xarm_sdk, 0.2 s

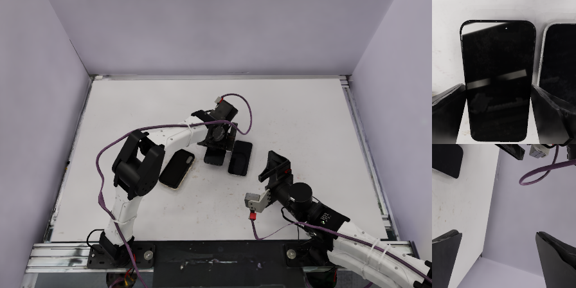R 237 -162 165, 81 51 -29, 23 17 96, 85. L 378 3 55, 45 -11 -89, -23 -97 0, 72. Camera -165 3 966, 52 1 -86, -1 -100 -1
right.set_servo_cartesian([237.1, -161.7, 165.3, 106.8, 1.1, 122.6])
right.set_gripper_position(838)
left.set_servo_cartesian([378.4, 2.7, 54.7, -180.0, -27.5, -13.3])
left.set_gripper_position(708)

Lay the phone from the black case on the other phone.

right.set_servo_cartesian([237.5, -161.6, 163.0, 108.0, 0.4, 122.2])
right.set_gripper_position(850)
left.set_servo_cartesian([381.3, 0.8, 56.8, -180.3, -28.0, -13.5])
left.set_gripper_position(310)
